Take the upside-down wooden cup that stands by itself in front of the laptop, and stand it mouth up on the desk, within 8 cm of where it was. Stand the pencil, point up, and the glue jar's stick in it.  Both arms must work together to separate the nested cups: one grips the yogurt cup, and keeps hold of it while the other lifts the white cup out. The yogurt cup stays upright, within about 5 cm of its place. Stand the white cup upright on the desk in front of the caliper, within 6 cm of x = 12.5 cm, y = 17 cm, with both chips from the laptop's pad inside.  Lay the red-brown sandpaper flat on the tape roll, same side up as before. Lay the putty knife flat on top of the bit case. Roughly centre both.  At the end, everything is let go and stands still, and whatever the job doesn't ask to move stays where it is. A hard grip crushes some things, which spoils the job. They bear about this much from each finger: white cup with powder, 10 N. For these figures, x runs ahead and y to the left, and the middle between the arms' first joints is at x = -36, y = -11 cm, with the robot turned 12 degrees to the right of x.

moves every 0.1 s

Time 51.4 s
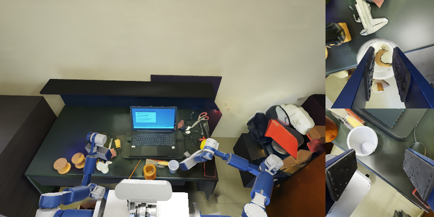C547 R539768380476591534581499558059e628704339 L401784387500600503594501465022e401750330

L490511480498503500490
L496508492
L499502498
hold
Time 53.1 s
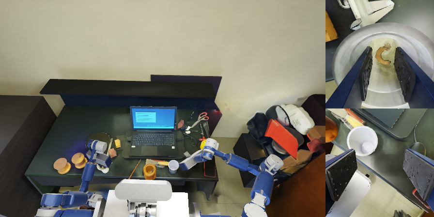C547 R539768380476591534581499558059e628704339 L399800385501600501593500463028e398756322

hold
hold
hold
hold
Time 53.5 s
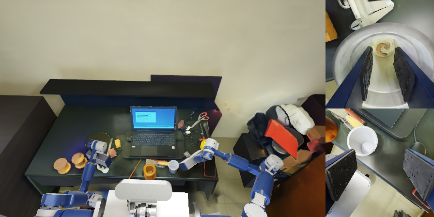C547 R539768380476591534581499558059e628704339 L399800385501600501593500463026e398756322

hold
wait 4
L500486500500500500490
L500472500500500500490
L500467500
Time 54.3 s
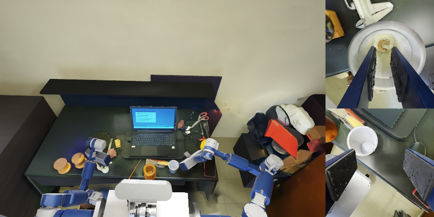C547 R539768380476591534581499558059e628704339 L399793384500600501593500463018e399754325

L500465500
L507476502501500499500
L514487502502500499500
L533497503504501499500
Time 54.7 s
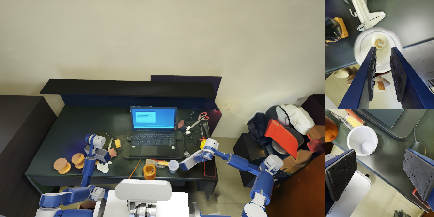C547 R539768380476591534581499558059e628704339 L404784385501600504593500463017e402752328

L550505505506502498500
L556512506507502497500
L555517505507502497500
L556520505507502497500
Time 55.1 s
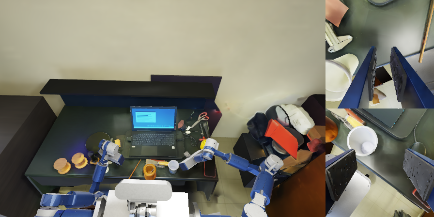C547 R539768380476591534581499558059e628704339 L428789387506599514592500460017e413755321

L556520505507501497500
L554519505506502497500
L552519505506502497500
L538514503505501498509
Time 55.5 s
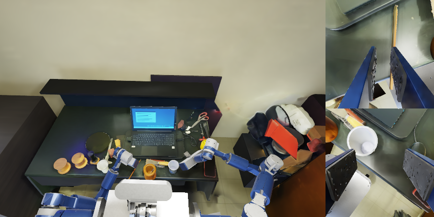C547 R539768380476591534581499558059e628704339 L450797389511597523591500458020e421757314

L525510501503501499509
L512505501
L503501500
hold
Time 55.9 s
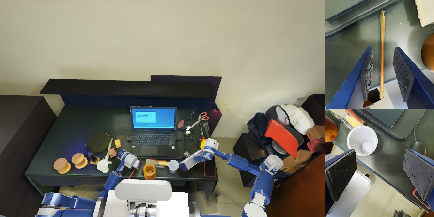C547 R539768380476591534581499558059e628704339 L455799389511596525590501457025e422757311

hold
L500513499
L500527499
L499527499
L499522498
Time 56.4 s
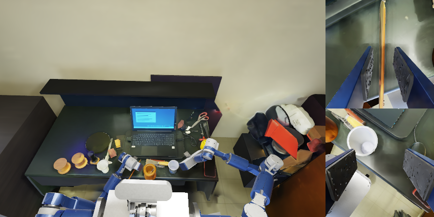C547 R539768380476591534581499558059e628704339 L455808389511596525590501457025e421759309

L500514499
L500509499
L500504500500500500480
L499501500500500500480
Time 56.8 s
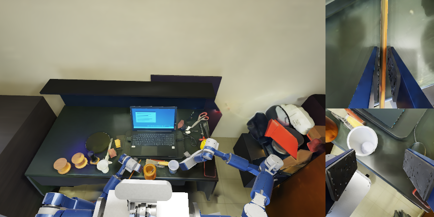C547 R539768380476591534581499558059e628704339 L455811389511596525590501457008e420760307

hold
hold
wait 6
L500488498501500499500
L500475495502500498500
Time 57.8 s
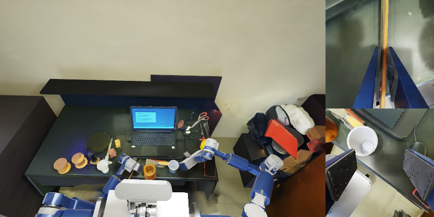C547 R539768380476591534581499558059e628704339 L454808389512596526591500458007e419760305

L512462497514502491500
L525453499526504483500
L531451500532505479500
L533452500534505477500
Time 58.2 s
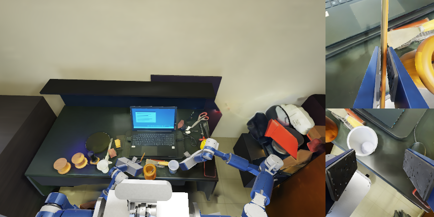C547 R539768380476591534581499558059e628704339 L466786389539572558587493451007e413765286

L534450500535505476500
L534452498535505477500
L534450499535505477500
L533449500535506477500
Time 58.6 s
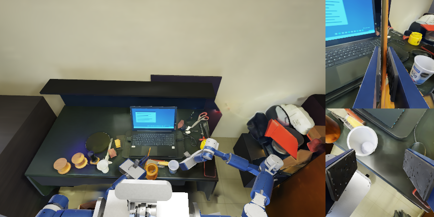C547 R539768380476591534581499558059e628704339 L481763388561515578579493439007e402765264

L520486495523504485500
L509518491513502491500
L501533491505500496500
L498539492
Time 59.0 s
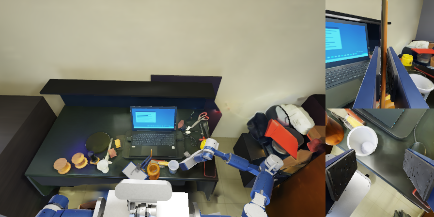C547 R539768380476591534581499558059e628704339 L484762386563486577577495436007e400765263

L498539493
L498544493496501502500
L500546495493501505500
L503548497490501507500
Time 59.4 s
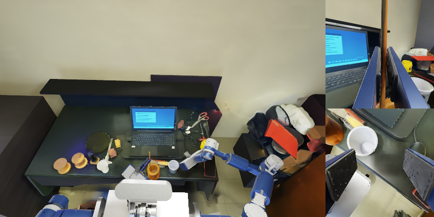C547 R539768380476591534581499558059e628704339 L482763383562476575576495436007e400765263

L504549499488501509525
L505549501487501510525
L501507499499500501508
hold
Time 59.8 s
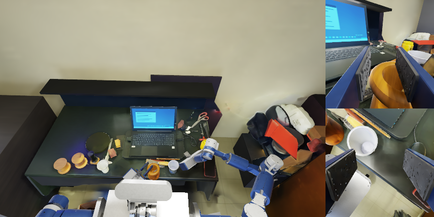C547 R539768380476591534581499558059e628704339 L483781382564494577576493436031e399764262

hold
hold
hold
hold
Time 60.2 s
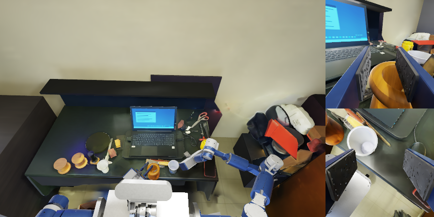C547 R539768380476591534581499558059e628704339 L483781382564494577576493436031e399764262

hold
hold
L492499490
L484497481
L473496475
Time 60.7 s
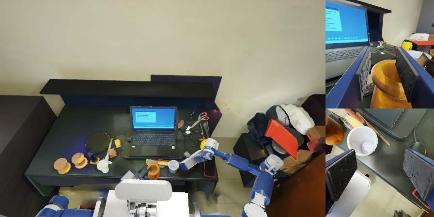C547 R539768380476591534581499558059e628704339 L479779378564493577576494436031e395763258

L464494472500500502500
L461492495500500505500
L462493518499501506500
L472494519500501505500
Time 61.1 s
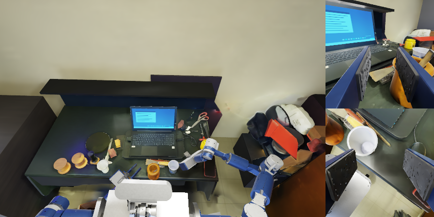C547 R539768380476591534581499558059e628704339 L463776378564497576576499436031e381760255

L481495513501500504500
L491498506
L498500502
hold
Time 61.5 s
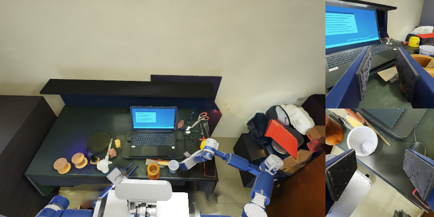C547 R539768380476591534581499558059e627704339 L459776381564499577577502436031e377760258

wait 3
R500503504495514503500
R499506509490529506500
R498509512486540508489
R499510514484547509489
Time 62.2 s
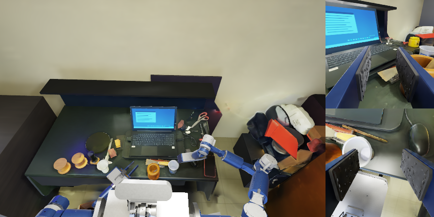C547 R540771385483594529598514511051e621708341 L459776381564499577577502436031e377760258

R499510516483548509489e473524506
R499511515483548510491e474526503
R498510515483549510489
R498511516483549510492
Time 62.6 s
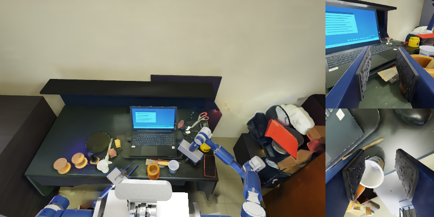C547 R540775392485598516574522437036e611717343 L459776381564499577577502436031e377760258

R498512515483549510490
R499511515483549510491
R497517514483548510500e478522496
R494522514484547509500e477525494
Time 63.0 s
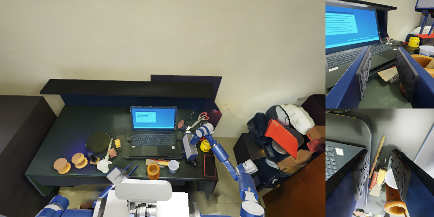C547 R539781399478597505507507400028e603724343 L459776381564499577577502436031e377760258

R491534506490531506491
R489545498495514503491
R490537497497506501500
R493527497
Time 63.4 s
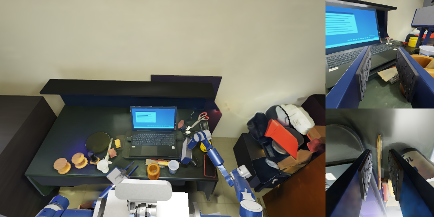C547 R535798399474597502484498401019e597731340 L459776381564499577577502436031e377760258

R496514498
R499503499
hold
hold
R495512503
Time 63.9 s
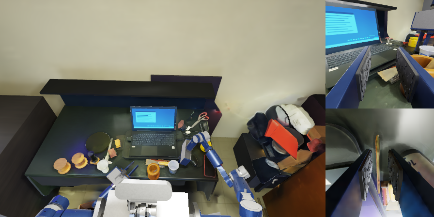C547 R534800399475597503484498401019e596733339 L459776381564499577577502436031e377760258

R490523506500499500500
R490522504
R491518502
R495513501
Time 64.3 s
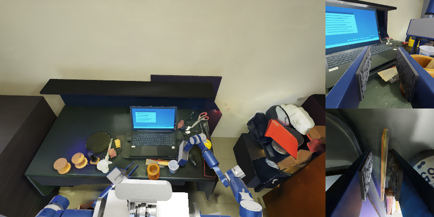C547 R531808401474597503484499401019e591733340 L459776381564499577577502436031e377760258

R499508500
R501503499500500500486
R500500499500500500486
hold
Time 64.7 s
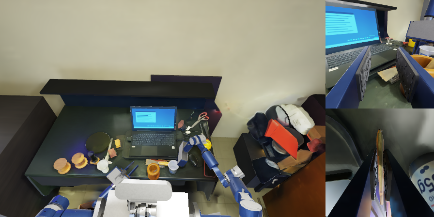C547 R531810401474597503485499401007e591734340 L459776381564499577577502436031e377760258

hold
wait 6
R503485500
R506469500
R506455499501498498500
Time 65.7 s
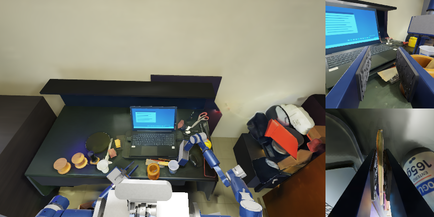C547 R532802400475597502486498401006e591731341 L459776381564499577577502436031e377760258

R506446500501496497500
R496441501504484487500
R486441501506474477500e452454527
R476439502508468472500e434448522
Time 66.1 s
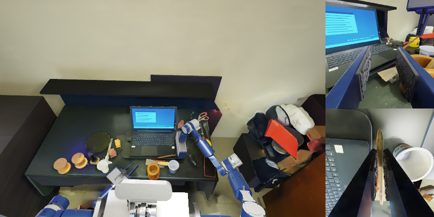C547 R529777401499600504514504401006e582716349 L459776381564499577577502436031e377760258

R470439504511464469500
R468445501516461472500
R464448498519458475500
R465460495522458480500
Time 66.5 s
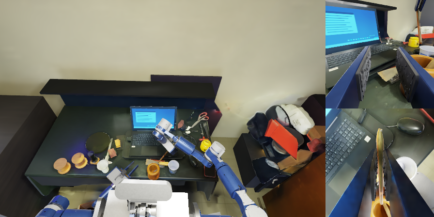C547 R515754401527589537571507430006e562700353 L459776381564499577577502436031e377760258

R465467492525456485505
R466473489525455488500e515505503
R467477488525455490500e523506504
R466483484524455494500
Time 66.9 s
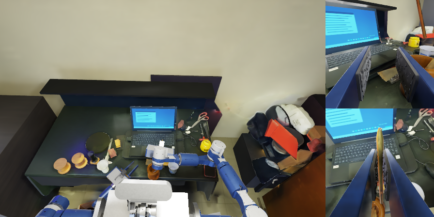C547 R500743396500563578600506495006e570699353 L459776381564499577577502436031e377760258

R466488479523454497500
R471499472519453501500
R474508468516453504500
R483509475511464504500e567512490
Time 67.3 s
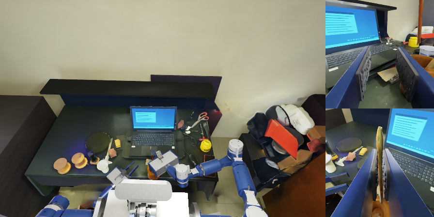C547 R486743385444540573579500561005e594698354 L459776381564499577577502436031e377760258

R486508477507472504500e550514487
R494505490503487503500
R499502497
hold
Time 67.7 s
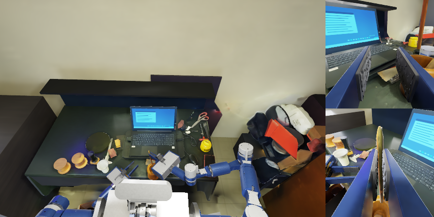C547 R484745381431535563567499574004e605702350 L459776381564499577577502436031e377760258

hold
hold
R501511499
R501522498
R501528498
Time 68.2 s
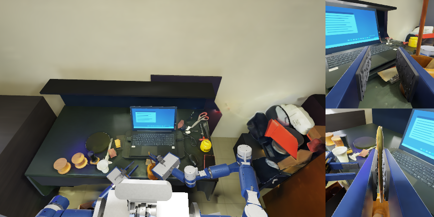C547 R484750380431535564567499574004e605706349 L459776381564499577577502436031e377760258

R500531498
R500533498
R500532498e505532485
R500527498e505528486
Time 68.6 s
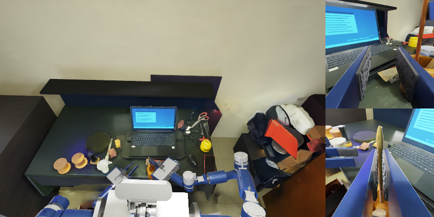C547 R483764379430535563567499574004e606718345 L459776381564499577577502436031e377760258

R500521497
R501514499
R500509500
R500504500500500500528
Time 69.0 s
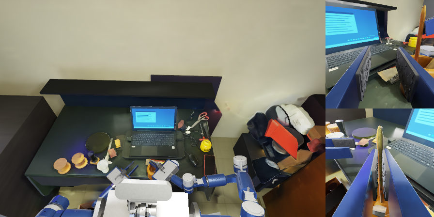C547 R483769379431535563567499574013e606722342 L459776381564499577577502436031e377760258

R500501500500500500528
R500500500500500500509
hold
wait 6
R508497494
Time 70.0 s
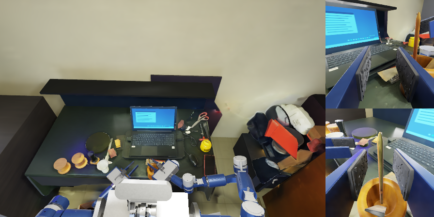C547 R484769379431535563567499574031e607722342 L459776381564499577577502436031e377760258

R517495487
R528490486
R536486488
R529489492
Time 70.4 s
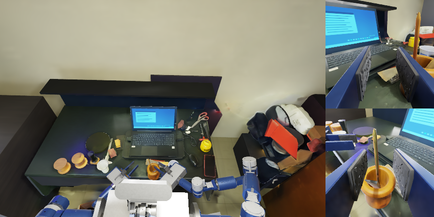C547 R496765373431535563567499574031e617719339 L459776381564499577577502436031e377760258

R521493496e523495489
R510496498e513500492
R502499499
hold
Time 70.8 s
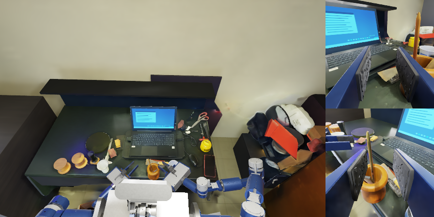C547 R500763373431535564568499574031e622717337 L459776381564499577577502436031e377760258

hold
hold
hold
hold
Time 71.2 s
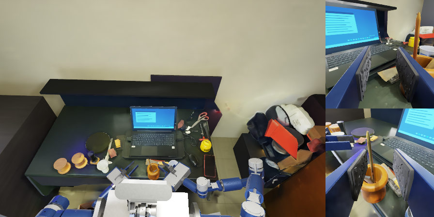C547 R500763372431535564568499574031e622717337 L459776381564499577577502436031e377760258

hold
hold
hold
hold
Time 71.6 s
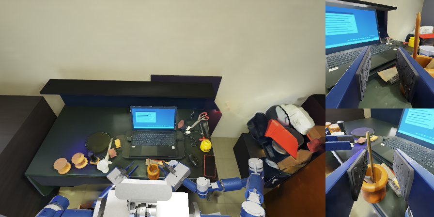C547 R500763372431535564568499574031e622717337 L459776381564499577577502436031e377760258

hold
hold
hold
hold
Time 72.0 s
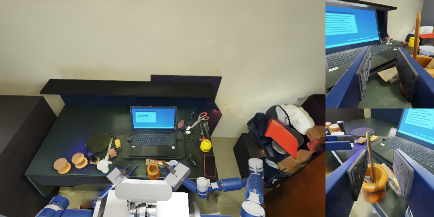C547 R500763372431535564568499574031e622717337 L459776381564499577577502436031e377760258

done
